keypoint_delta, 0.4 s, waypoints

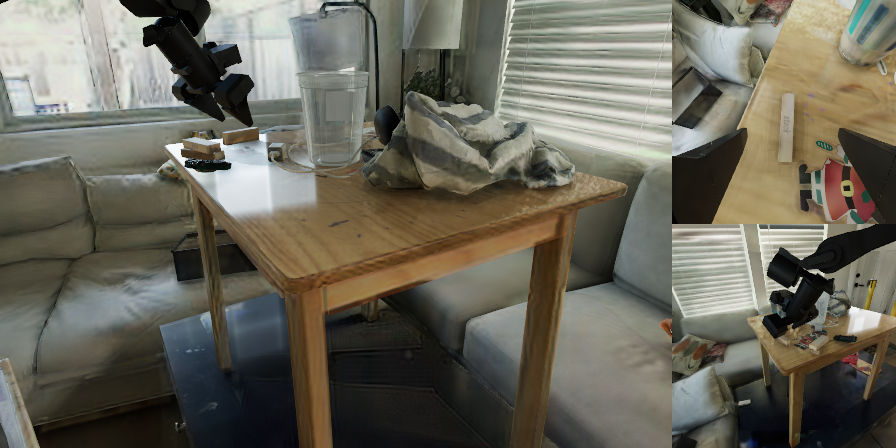R -198 132 835, 39 81 43, 74 0 -68, 85. Camera 182, -1 39 92, 100 1 0

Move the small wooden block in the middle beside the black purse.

R500506508504500497496500503
